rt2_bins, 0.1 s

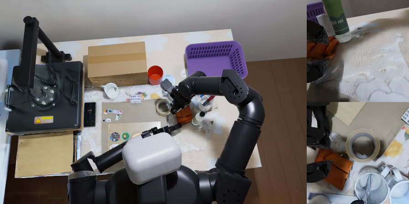R 382 -163 105, 0 0 -100, 59 -81 0, 23. L 306 -178 29, 34 -76 -56, -1 59 -81, 32. Camera 77 -13 1296, 29 -2 -96, -9 -100 -1

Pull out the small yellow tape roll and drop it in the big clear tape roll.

0 128 128 128 128 128 128 191 128 129 127 128 128 127 255
